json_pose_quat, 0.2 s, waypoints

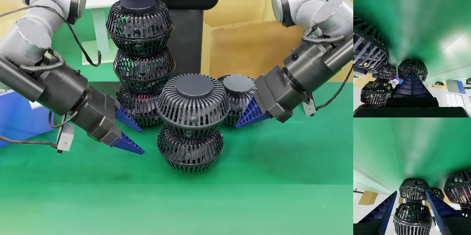R 421 -84 80, 0 66 -75, -98 -16 -14, 78. L 374 136 85, 3 -59 -80, 98 19 -10, 0. Camera 976 -3 596, -77 0 -63, 0 100 0
{"right": {"position": [0.421, -0.084, 0.080], "rotation": [0.274, -0.728, 0.589, 0.219], "gripper": 0.078}, "left": {"position": [0.374, 0.136, 0.085], "rotation": [0.207, 0.591, 0.744, -0.234], "gripper": 0.000}}

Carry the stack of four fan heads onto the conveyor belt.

{"right": {"position": [0.418, -0.066, 0.062], "rotation": [0.272, -0.734, 0.579, 0.228]}, "left": {"position": [0.369, 0.127, 0.067], "rotation": [0.195, 0.571, 0.757, -0.251]}}
